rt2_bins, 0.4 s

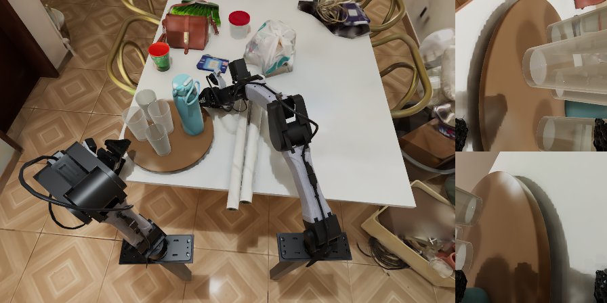R 516 108 46, 7 86 -50, 51 -46 -72, 93. L 295 359 69, 81 -40 -43, 25 -42 87, 93. Camera -159 36 842, 50 -2 -86, -2 -100 1

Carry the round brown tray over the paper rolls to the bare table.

0 133 122 162 127 135 117 0 126 134 165 129 127 128 1
